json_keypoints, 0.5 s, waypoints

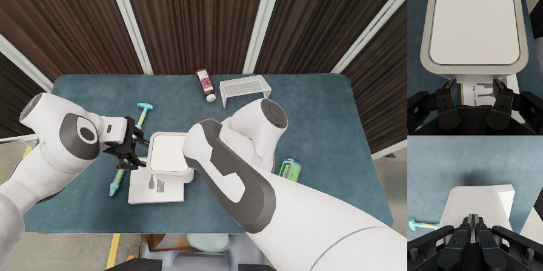R 429 6 202, 0 47 -88, -100 1 0, 2. L 427 177 199, 0 -47 -88, -100 0 0, 54. Camera 219 -26 864, 39 3 -92, 4 -100 -1
{"right": {"points": [428.9, -50.5, 308.1, 440.0, 6.4, 202.4, 418.5, 6.6, 202.4]}, "left": {"points": [427.5, 234.4, 304.4, 390.3, 177.5, 198.8, 464.0, 177.2, 198.7]}}

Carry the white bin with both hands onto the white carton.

{"right": {"points": [392.1, 21.7, 306.9, 402.5, 79.3, 201.7, 382.5, 79.5, 201.7]}, "left": {"points": [392.0, 295.1, 303.0, 353.9, 237.8, 197.9, 427.7, 237.2, 197.4]}}
